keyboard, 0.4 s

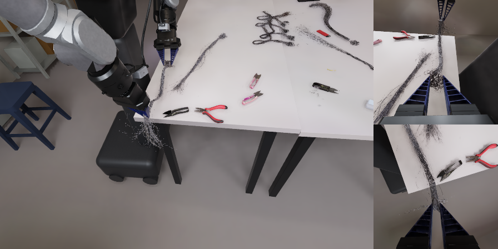R -188 480 459, 20 95 25, 90 -8 -43, 19. L -136 499 785, -4 53 -85, -100 0 4, 33. Camera 552, -8 76 64, 100 10 0

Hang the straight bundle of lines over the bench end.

R> a10 f44 w1 i1 l1 x5 L> a2 f14 s5 e1 x5
